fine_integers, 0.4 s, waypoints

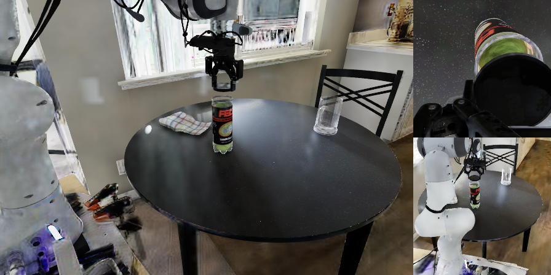R 614 15 251, 2 3 -100, -12 99 2, 77. Camera 10 -572 490, 59 67 -46, 74 -67 -4
61424,1540,25116,-1922,31163,374,7701

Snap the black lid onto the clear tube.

60377,1473,24430,-1829,31357,-19,3656
